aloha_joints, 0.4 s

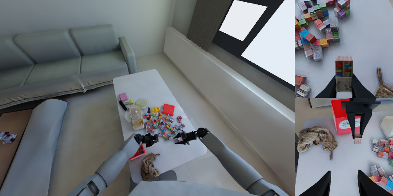R joints 3 -37 26 82 -1 17 68, 368 -163 217, -12 84 -53, 99 14 1, 37. L joints 3 23 -42 -75 -12 4 42, 388 -6 126, 9 -71 -70, -99 -11 -1, 19. Torso joints -170. Base. Camera 162 59 1059, 61 0 -80, 0 -100 -1
[0.047, 0.409, -0.734, -1.317, -0.205, 0.073, 0.741, 0.22, 0.056, -0.641, 0.461, 1.426, -0.009, 0.301, 1.190, 0.41, -0.170, 0.000, 0.000, 0.000]

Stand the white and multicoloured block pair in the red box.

[-0.023, 0.453, -0.672, -1.351, -0.089, -0.095, 0.758, 0.08, 0.020, -0.551, 0.501, 1.373, -0.010, 0.304, 1.186, 0.41, -0.170, 0.000, 0.000, 0.000]
